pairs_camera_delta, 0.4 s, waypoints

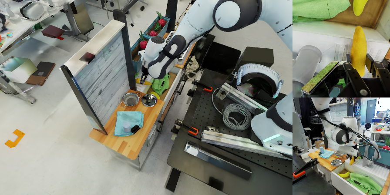R -23 -110 1075, -23 50 83, -28 79 -55, 30. Camera 854, 0 -56 -83

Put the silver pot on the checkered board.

position x=-4 y=+1 z=+5 rotation rx=+0.6 ry=+0.1 rz=-0.1 grip=+17
